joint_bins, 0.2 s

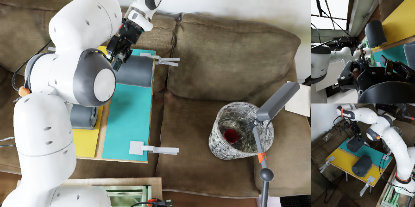R joints 1 42 -30 -68 26 42 96, 460 -86 752, -75 48 -45, 37 -27 -89, 74. Camera 3 -204 1413, 43 -6 -90, -1 -100 6

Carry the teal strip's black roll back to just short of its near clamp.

100 135 124 134 156 128 144 216
